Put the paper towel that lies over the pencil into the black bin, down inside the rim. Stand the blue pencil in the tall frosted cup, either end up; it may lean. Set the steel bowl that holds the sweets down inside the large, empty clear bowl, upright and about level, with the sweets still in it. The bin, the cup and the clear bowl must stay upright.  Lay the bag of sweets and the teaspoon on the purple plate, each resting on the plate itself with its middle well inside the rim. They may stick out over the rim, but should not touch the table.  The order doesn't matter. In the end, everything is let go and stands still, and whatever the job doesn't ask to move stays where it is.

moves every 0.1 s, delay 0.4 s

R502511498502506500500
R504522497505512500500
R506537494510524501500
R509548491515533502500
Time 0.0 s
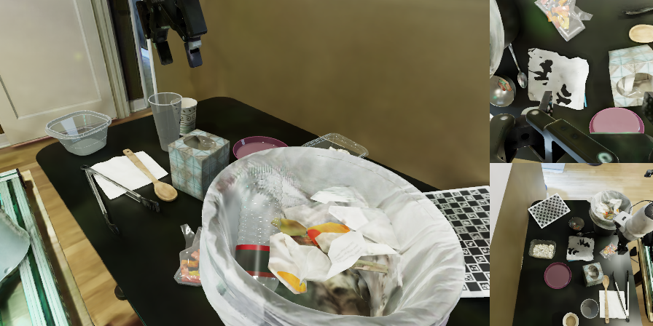C534 R477539373521598495432518571085e374443302

R509553489518541504500
R510553488520545506500
R509550488520548507500
R509547488520549508500
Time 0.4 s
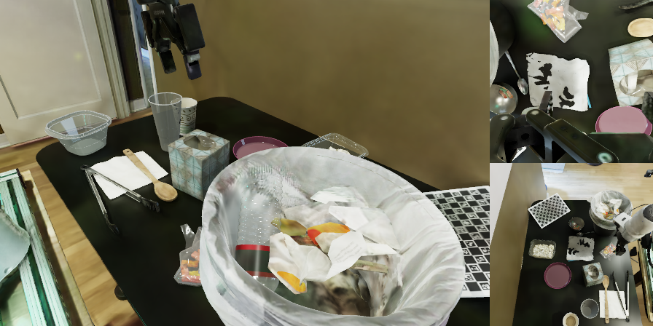C534 R477546372520598498445513582085e376442304

R508545487518550510500
R507544487517550511500
R507543485515550513500
R507543485514551514500
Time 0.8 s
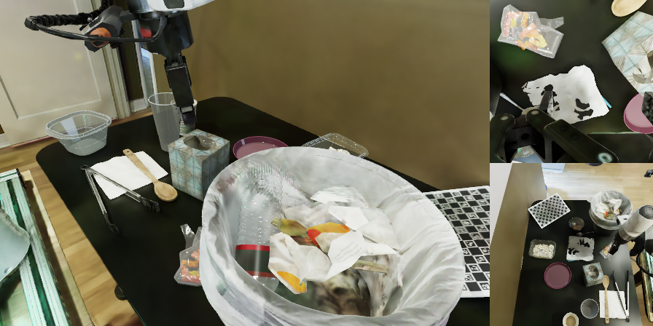C534 R479563369514598512493489599085e383439310

R505543485511551515500
R504544484509550516500
R504545482504550516500
R505545481501550516500
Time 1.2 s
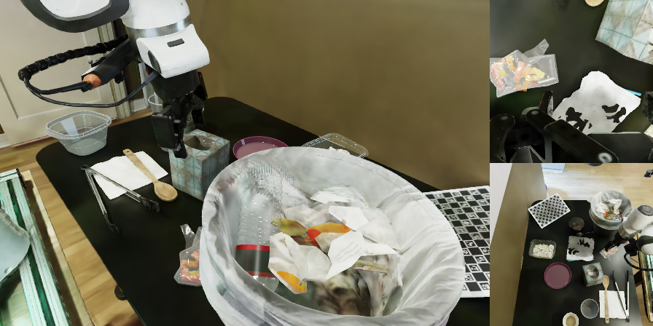C534 R480575364510597523543475587085e394437315

R506546478496550515500
R506547476492550515500
R504547472487547512500
R502546470484544510500
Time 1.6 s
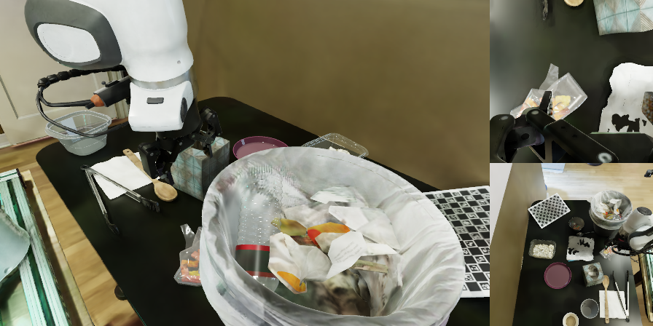C534 R479588359506597525583482553085e408437321

R501539472483534507500
R501532476484526504500
R504520484489516502500
R506510491494509500500
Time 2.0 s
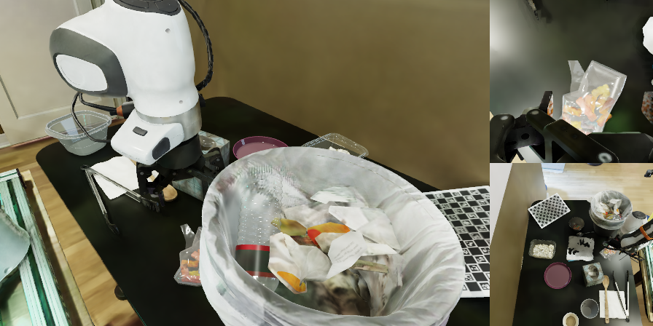C534 R478599351502599514599496516085e418439330

R507503497497505499500
R507500499499503499500
R506499499
R505499500
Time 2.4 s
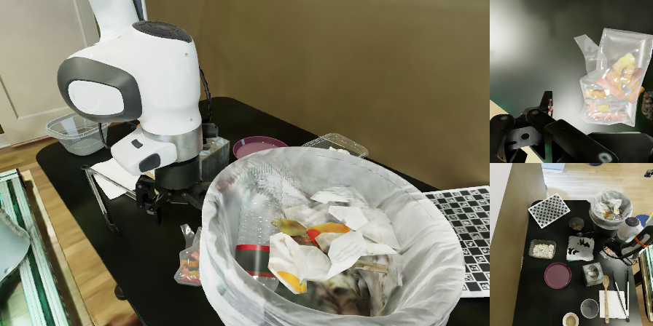C534 R477607346499600501600501497085e426442337

R504499499
R503500500
hold
hold
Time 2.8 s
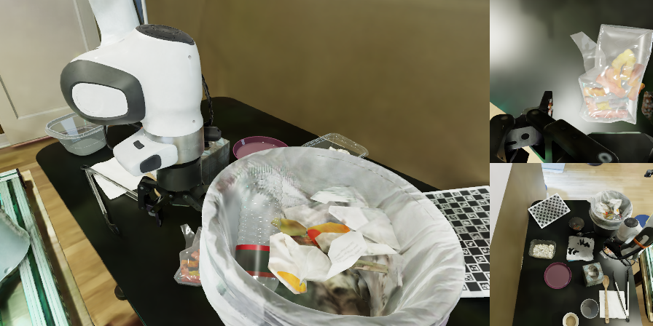C534 R478607345500600500600500494085e427443338

hold
hold
hold
hold
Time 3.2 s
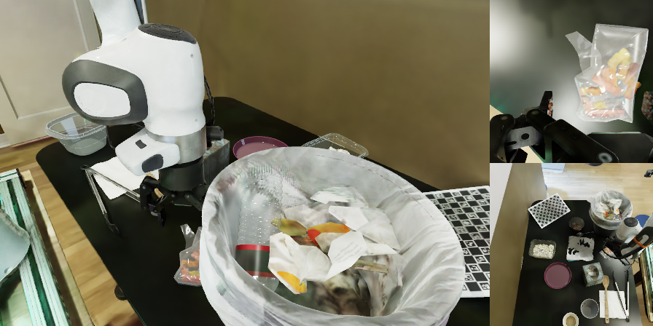C534 R479607345500600500600500494085e427443338

hold
R507510496
R515520493
R520533489
R523543486
R517545489
R510544494
R504537498
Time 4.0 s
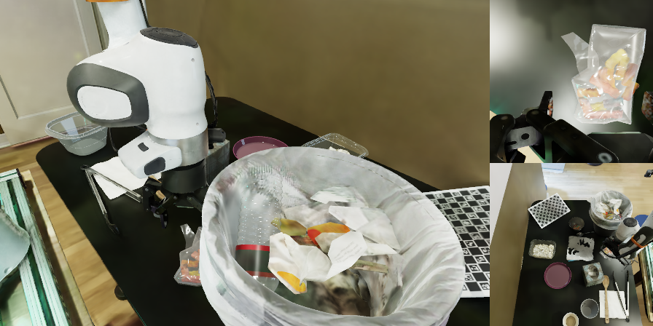C534 R481609345501600500600499493085e432446340

R502530501
R501522501
R502516501
R502512500
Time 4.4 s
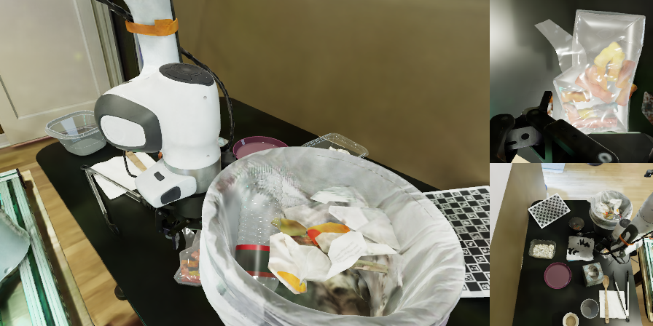C534 R485621342500600499600500493085e446453341

R502509500
R501506500
R500504500
R500503500
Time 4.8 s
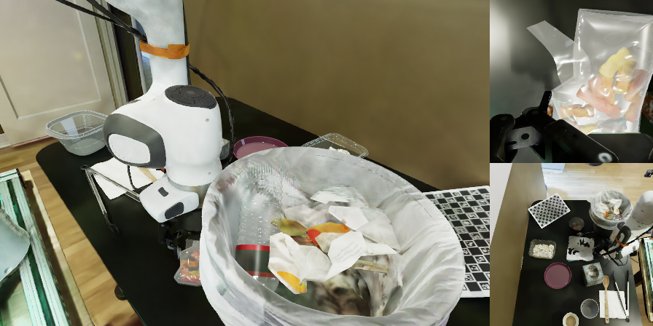C534 R485627342500600499600500493085e453459341

R500503500
R500503500
R500503499
R500503499
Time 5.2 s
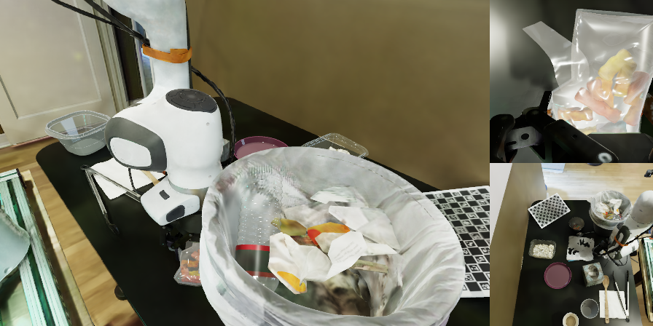C534 R485627342500600499600500493085e454460340

R500503499
R500503499
R500503499
R500503499
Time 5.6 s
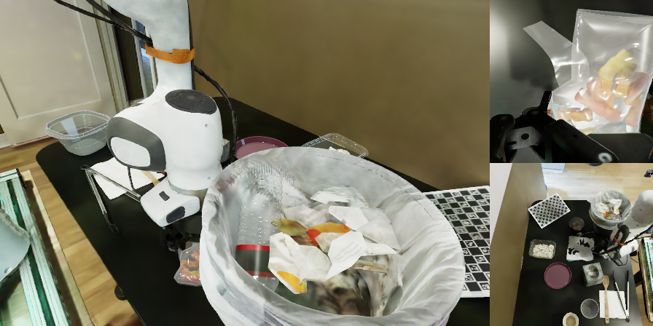C534 R485628342500600500600500493085e454460339

R500503499
R500503499
R493503499500487500500
R487502499500475500500
R480502497499462501500
R474503494499454501500
R471503492499449501500
R468502491499447502500
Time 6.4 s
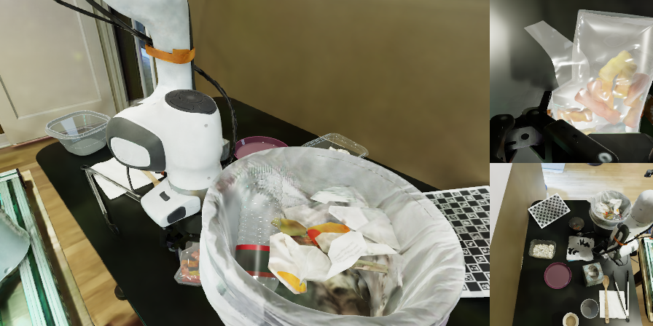C534 R485627343501600501600499502085e455460339

R468502489498446502500
R469502487498445502500
R470502485498445503500
R470503483498445503500
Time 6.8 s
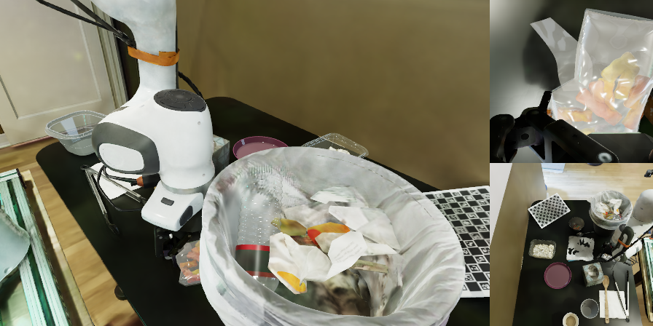C534 R481628343502600501585498552085e455460336

R471503482498445503500
R471502482498445503500
R471502482497444503500
R471502482497444503500
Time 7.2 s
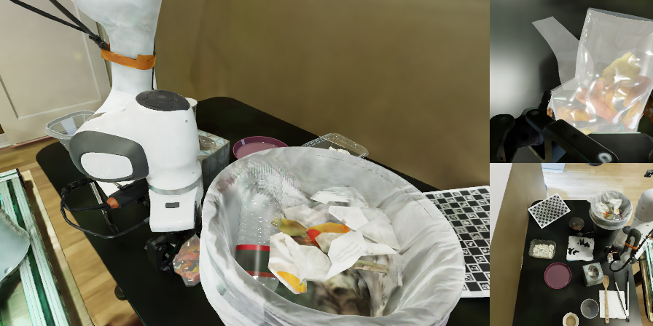C534 R477628342503600501546498589085e456460334

R472503482497443503500
R472503482497443503500
R473503481498443503500
R473503481498443503500
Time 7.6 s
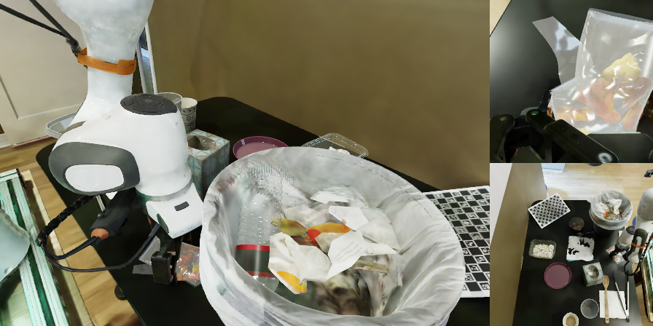C534 R474627339503600501500499600085e456460333

R474503479498446503500
R475503479498448502500
R477503480498457502500
R478503482498465503500
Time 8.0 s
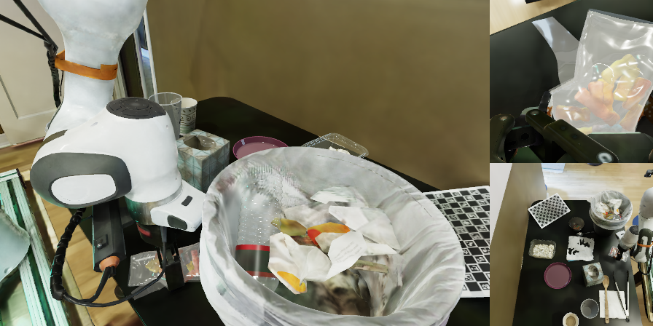C534 R470627335502600501447500585085e456460334

R480503487498478503500
R482503490498487503500
R483503493498493503500
R483503494498496504500
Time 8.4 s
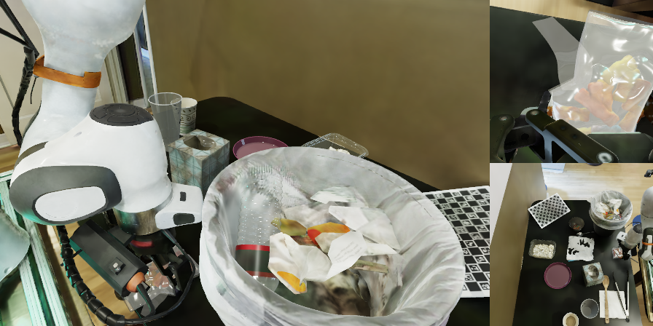C534 R468627330503600501414502551085e457461333

R483502494498497504500
R483502494498497504500
R483502494498498504500
R483502494498498504500
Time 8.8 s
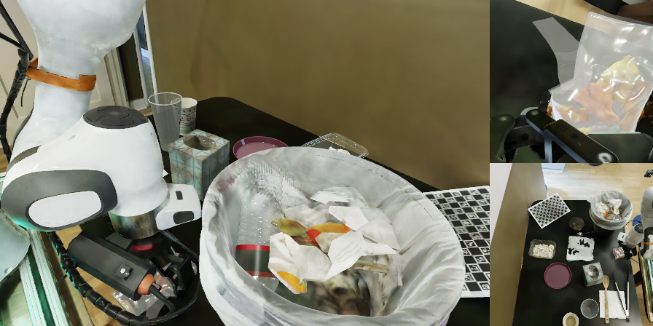C534 R467628329503600501411502545085e458462334

R483502494498498504500
R483502494498498504500
R483502494498498504500
R483502494498498504500
R483502494498498504500
R481502492498503504500
R479502490499507504500
R477502488499509504500
R476502487499510504500
R477502488498509504500
R479502489498507504500
R480502491498505504500
R481502492498504504500
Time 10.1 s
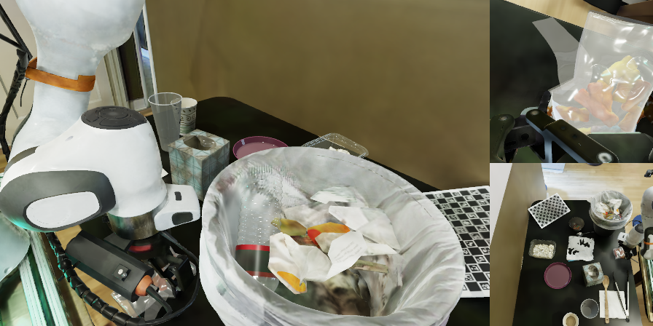C534 R467627328503600501412502548085e458462333

R481502492498504504500
R481502492498504504500
R481502492498504504500
R481502492498504504500
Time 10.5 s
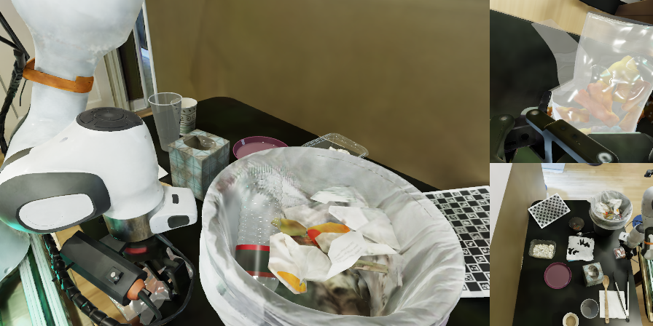C534 R466628328503600501414502550085e457461333

R481502492498504504500
R481502492498504504500
R481502492498504504500
R481502492498504504500
R482502492498504504500
R486494494498504504500
R490486495498504504500
R483478488492510510500
R476471480486516515500
R469470472478522519500
R466470470474525519500
R468476477481519513500
R471482482488512507500
R476488484494507503500
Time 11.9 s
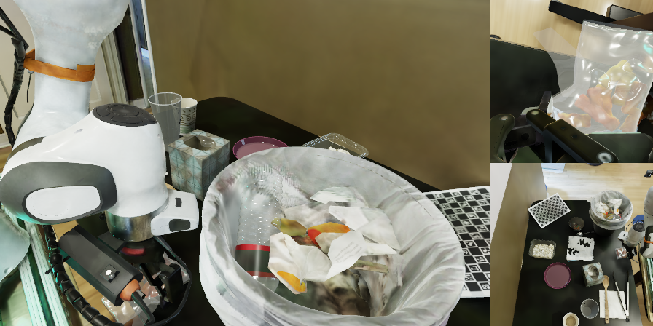C534 R460624319486598487421497562085e451456334

R477491484497506501500
R482492491499504501500
R486493497
R490493501
